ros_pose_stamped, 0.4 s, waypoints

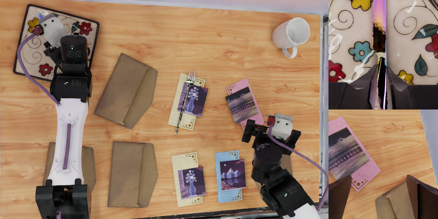R 379 -255 138, 73 -45 -51, -21 -87 45, 86. L 598 352 32, 57 40 -72, 55 -83 -2, 14. Camera 448 204 857, -2 -18 -98, 1 -98 18
right_pose: {position: {x: 0.3788, y: -0.2551, z: 0.1382}, orientation: {x: 0.870, y: 0.003, z: 0.419, w: 0.259}}
right_gripper: {position: 0.0858}
left_pose: {position: {x: 0.5978, y: 0.3516, z: 0.0320}, orientation: {x: -0.889, y: -0.265, z: -0.353, w: 0.117}}
left_gripper: {position: 0.0137}

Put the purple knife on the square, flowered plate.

right_pose: {position: {x: 0.3785, y: -0.2551, z: 0.1380}, orientation: {x: 0.870, y: 0.004, z: 0.419, w: 0.259}}
left_pose: {position: {x: 0.6035, y: 0.3478, z: 0.0340}, orientation: {x: -0.885, y: -0.265, z: -0.369, w: 0.107}}
left_gripper: {position: 0.0000}
